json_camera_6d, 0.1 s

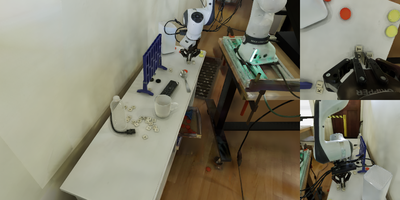R 263 -278 1447, 2 51 86, 100 1 -3, 17. Camera 825, -1 -72 -69
{"arm": {"position": [0.263, -0.278, 1.447], "rotation": [0.026, -0.858, 0.513, 1.000, 0.014, -0.027], "gripper": 0.017}}

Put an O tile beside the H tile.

{"arm": {"position": [0.264, -0.275, 1.450], "rotation": [0.030, -0.856, 0.516, 0.999, 0.016, -0.033], "gripper": 0.000}}
